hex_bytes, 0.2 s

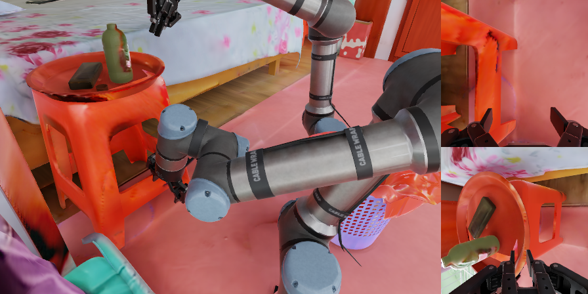R -200 194 931, -39 81 -43, 50 58 64, 22. L -153 559 608, -22 92 33, 72 38 -58, 87. Camera 761, 0 56 83, 100 0 0

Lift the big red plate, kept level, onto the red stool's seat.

7FB801805800800800BFA800800800800800800024
